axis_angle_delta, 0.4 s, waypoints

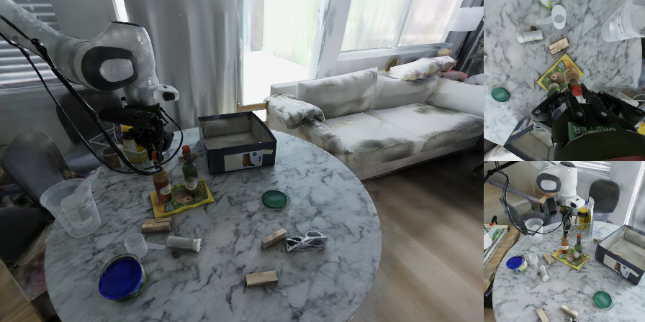R 549 5 176, -3 1 -100, -28 96 2, 28. Camera 216 -545 561, 67 48 -56, 58 -82 0

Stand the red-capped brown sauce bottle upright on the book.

position: 0.3 0.0 -0.3; rotation: -0.02 -0.96 -0.27 1.9; gripper: 5.6
